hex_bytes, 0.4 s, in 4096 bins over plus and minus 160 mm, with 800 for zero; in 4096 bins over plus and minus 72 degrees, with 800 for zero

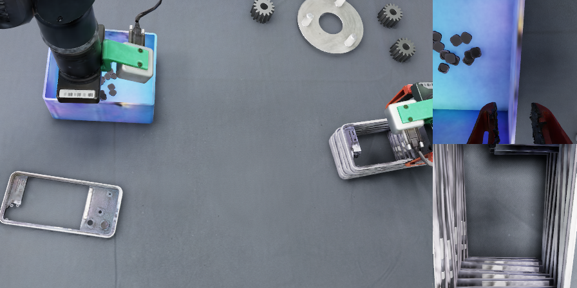R 422 618 257, -19 98 -3, -20 0 98, 94. L -87 583 281, 5 100 0, 3 -1 -100, 19. Camera 696, 16 93 33, 99 -17 0

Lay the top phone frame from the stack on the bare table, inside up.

7F680A8007FF8048034678556027F080A7C97C3D02
